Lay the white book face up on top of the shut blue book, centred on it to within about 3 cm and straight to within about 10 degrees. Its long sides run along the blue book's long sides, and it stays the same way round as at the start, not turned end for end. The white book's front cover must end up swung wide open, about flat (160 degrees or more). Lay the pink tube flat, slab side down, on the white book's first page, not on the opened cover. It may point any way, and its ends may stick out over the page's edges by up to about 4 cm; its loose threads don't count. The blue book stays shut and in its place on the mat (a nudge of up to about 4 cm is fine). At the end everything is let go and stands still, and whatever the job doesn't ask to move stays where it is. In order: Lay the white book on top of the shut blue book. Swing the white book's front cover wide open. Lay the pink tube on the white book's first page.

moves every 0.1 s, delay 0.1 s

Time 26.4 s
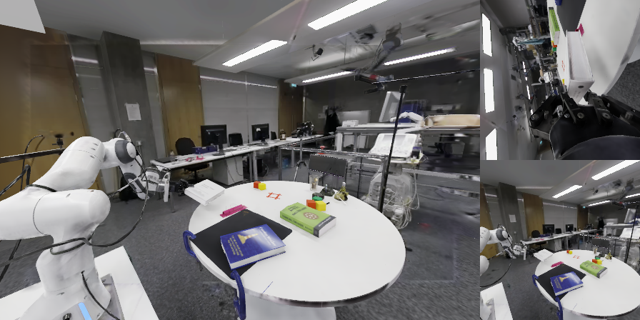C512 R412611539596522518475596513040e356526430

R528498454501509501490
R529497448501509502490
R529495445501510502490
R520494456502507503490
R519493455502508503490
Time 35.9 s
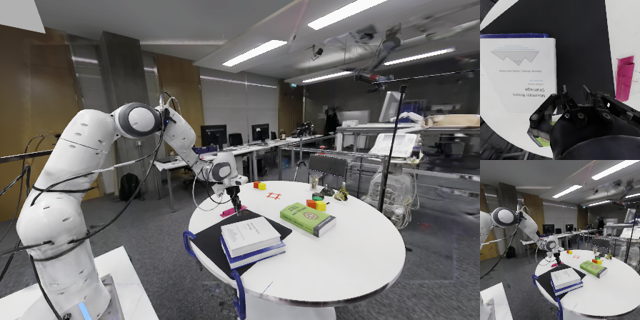C512 R490622467514599501467503594040e411495396

R507532501
R508520496
R510510491
R511503488
R510500486
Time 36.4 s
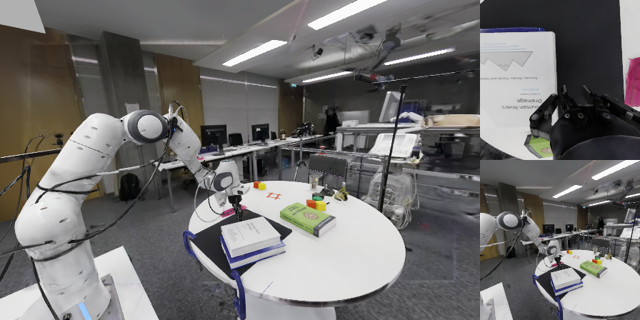C512 R492632465513599504468501595040e415499397

R508500485
R506500484
R506500483
R505500482
R505500482
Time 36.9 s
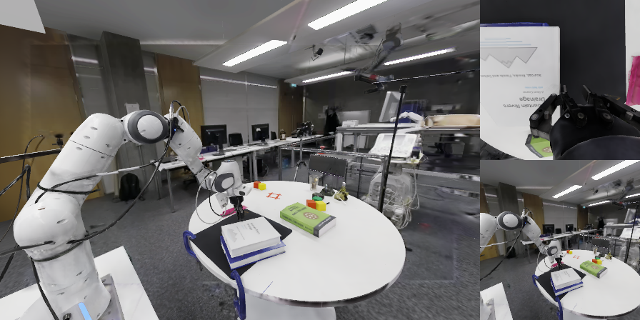C512 R494632464513599505468499595040e417499396

R504500482
R504500483
R503500483
R501499488
R499497494
R498484498
